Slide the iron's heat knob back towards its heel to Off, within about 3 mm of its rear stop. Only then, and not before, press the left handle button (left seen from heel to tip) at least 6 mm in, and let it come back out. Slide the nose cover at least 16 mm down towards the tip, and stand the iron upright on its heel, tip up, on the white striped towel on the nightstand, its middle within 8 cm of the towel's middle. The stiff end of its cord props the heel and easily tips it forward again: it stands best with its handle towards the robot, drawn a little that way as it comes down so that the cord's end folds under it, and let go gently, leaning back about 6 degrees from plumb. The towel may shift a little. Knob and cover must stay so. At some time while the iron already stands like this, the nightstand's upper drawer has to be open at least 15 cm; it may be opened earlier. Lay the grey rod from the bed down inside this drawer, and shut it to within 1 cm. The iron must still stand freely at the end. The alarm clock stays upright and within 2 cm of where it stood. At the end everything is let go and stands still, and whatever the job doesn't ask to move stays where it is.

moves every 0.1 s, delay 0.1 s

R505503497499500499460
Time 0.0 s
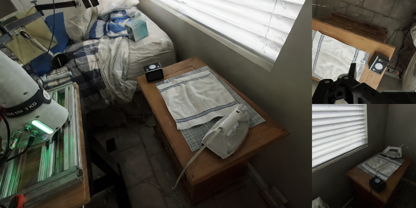C547 R439539410514598488438518576087e355444328

R511507494498500499460
R527517487496500497460
R543525480494500496460
R559535472492500494460
R567542468491500494460
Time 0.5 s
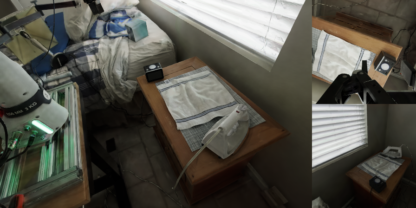C547 R447544404518597484440524576046e359443332

R572546467490500494460
R572548467490500495464
R572548469490501494473
R572549471490501494483
R572548474490501494493
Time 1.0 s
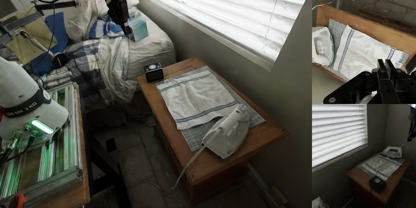C547 R475562387527591469443541571000e378439345

R573547476491501494500
R575548477492502494500
R577549478493502494500
R578550478493502494500
R580551477493502494500
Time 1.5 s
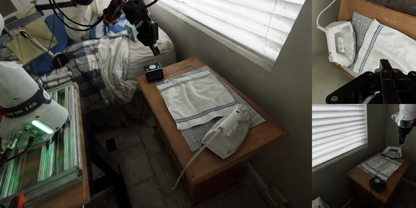C547 R497576375534585459447553566000e404442350

R580551474492502494500
R581551471491503494500
R580551470490503493500
R580550470490502492500
R575550471491502493500
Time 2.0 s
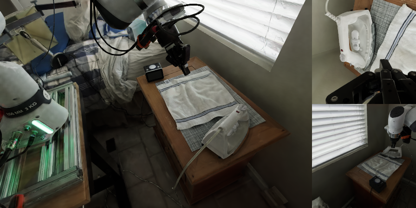C547 R522593363539577450452563561000e432454350

R570549471492501493500
R560547472494501494500
R552545473495501495500
R541538477497501496500
R535532481498500497500
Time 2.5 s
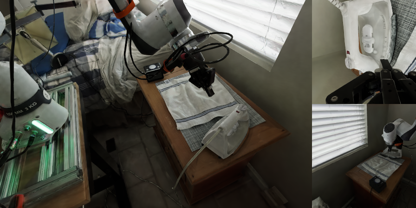C547 R540609350541572444455569557000e448470350

R527523488499499497500
R522516492500499497500
R517509497
R513504500
R511502501
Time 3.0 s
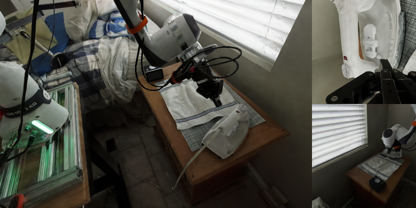C547 R544616346541571443456570556000e454477349

R510501501
R509501501
R509501501
R507501500
R505501500
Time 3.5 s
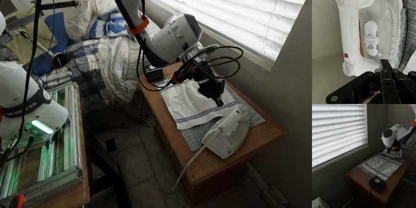C547 R546616347542571444457570556000e454477349

R503501500
hold
hold
hold
hold
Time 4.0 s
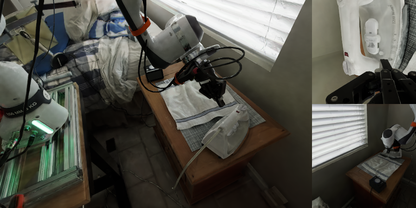C547 R547616346543571444457571556000e455479349

R502505495499499500500
R505510490499497500500
R508516485500496500500
R509520483500496500500
R510521482500497500500
R510520483500497500500
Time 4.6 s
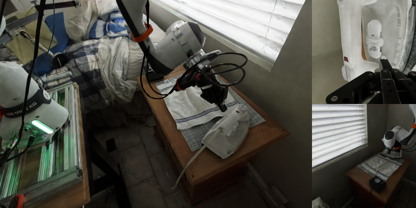C547 R549620342546570445455571554000e456481348

R510517487
R509514490
R508510493
R507508495
R504506495
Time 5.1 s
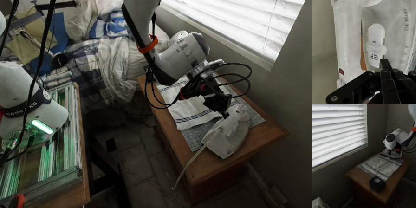C547 R551625338547570446454572552000e459485347

R501504495
R498502494
R495501493
R492500492
R489500491
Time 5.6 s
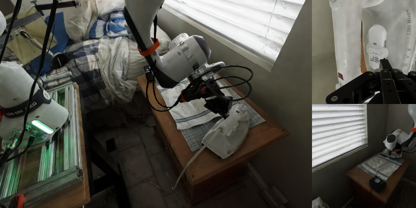C547 R552626336547570446454572552000e459486347

R487500490
R485499489
R485498490
R487497492
R488497493
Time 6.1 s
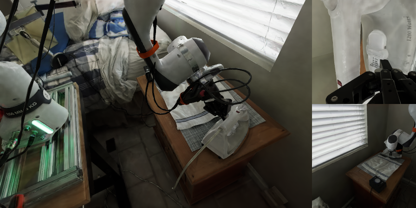C547 R551627335548569446454572552000e459486346

R488497494
R488497494
R488497494
R489497494
R492497497
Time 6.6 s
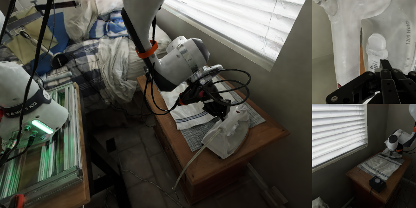C547 R549627333547570446454571553000e459486346

R496497499
R498497501
hold
R502499501
R504499501
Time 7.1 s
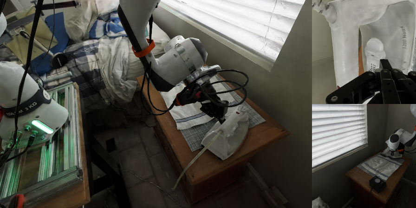C547 R547627333546571446453571553000e458484345

R504499502
R504499502
R504500502
R504500501
R504500500
R503500500
R502501500
R501502500
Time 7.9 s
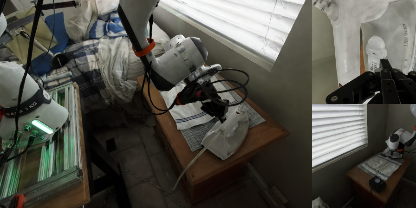C547 R548626333547570446454571553000e458484345

R501502500
R500502499
R500500501
R499499503
R496493509
R494487514
R493477517503500503500
R492469518505500506500
R494458515511499513500
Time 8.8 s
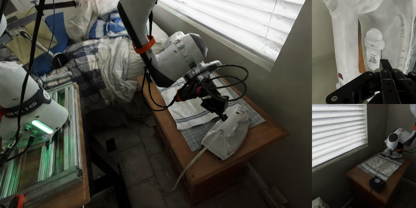C547 R549623338546571447454570555000e457481344

R496452512517498518500
R501452506521497520500
R506455502522497519500
R510467499520497517500
R515479500518496514500
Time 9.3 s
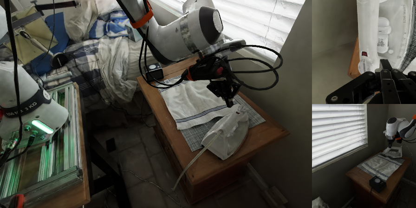C547 R552606340527591467441542569000e452473334

R519490501514496511500
R520498501511497509500
R516504502507498507500
R513507504506498505500
R509507505504498504500
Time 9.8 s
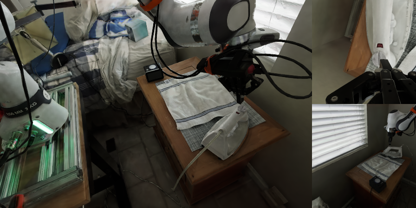C547 R557603338519596478437529572000e451474326

R506506505502498503500
R504504504
R502503504
R502502504
R502502503
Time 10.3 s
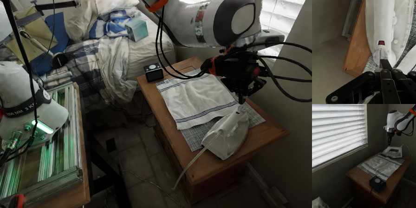C547 R558604338518596479436528572000e453476325

R502502503
R501501502
R501501502
hold
hold
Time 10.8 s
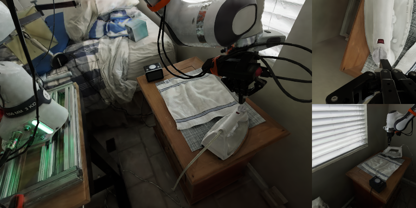C547 R559604339517596480435526571000e453477325

hold
hold
R499500498
R499500498
R499500498
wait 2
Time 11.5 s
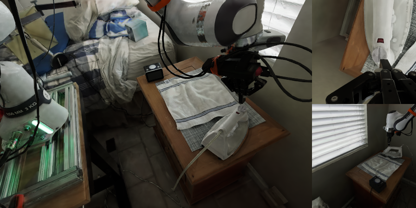C547 R559605339517596480435526571000e453477326

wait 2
R500504500
R500509499
R500512499501500499500
R500515500
R502514501
R503512501
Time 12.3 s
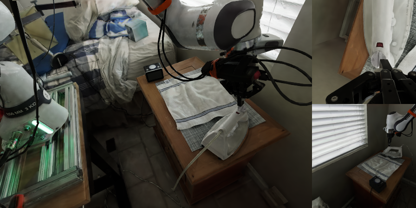C547 R557608338516597480435526571000e454478326

R504509502
R505507502
R505506502
R505506502
R505506502
R505506502
R504506501
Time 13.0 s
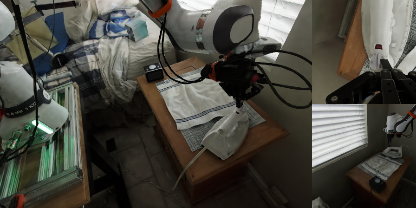C547 R558609339517597480435526571000e454479326

R503505500
R503503500
R502501499
hold
hold
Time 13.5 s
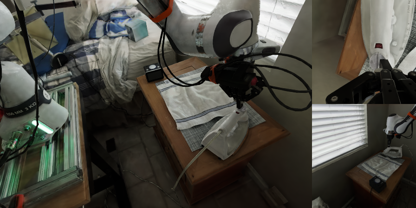C547 R558611339518596481435526571000e455480326

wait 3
R499491502
R499483505501500501500
R506482510505500505500
R512483514509500509500
R519489517513499514500
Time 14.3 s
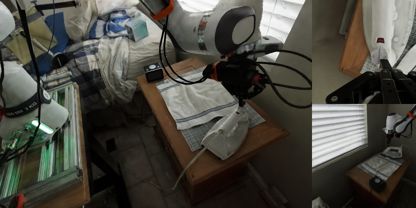C547 R561607340517597483436524573000e456482325

R526497520516499516500
R525510520516498515500
R523519519515498513500
R515529517512498510500
R510534515509498507500
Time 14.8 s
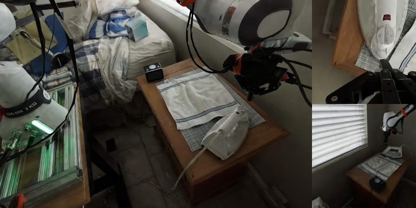C547 R569610344503600495434506575000e460493324

R505533514507498505500
R503530514505497504500
R502521513504497503500
R502513511503497502500
R503507509503497502500
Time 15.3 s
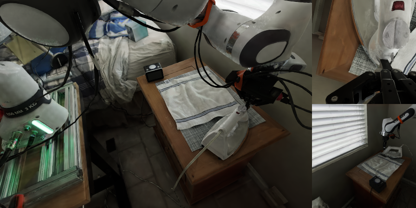C547 R570623346501600499434501575000e464505325

R503505508502497502500
R503505507502497502500
R502506508502498502500
R502507509502498502500
R502507509502498502500
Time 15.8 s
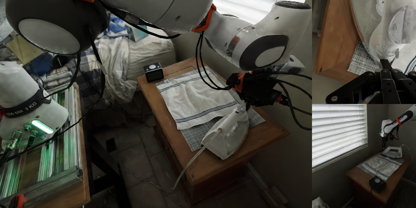C547 R572625347501600500434501575000e465509326

R502508509502497503500
R502508509502497503500
R501505508502497503500
R499502506502498503500
R498500505502498503500
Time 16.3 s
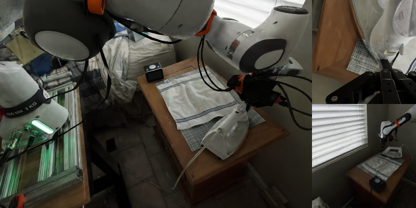C547 R574628349502600499434502575000e465512328

R496500505502498503500
R496500505502498503500
R495500505502498503500
R495500505502498503500
R496500504501498502500
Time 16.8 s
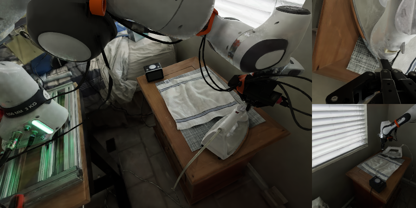C547 R573628349501600501434500575000e466513329

R497500503
R498500502
hold
hold
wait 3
R500497500500500500540
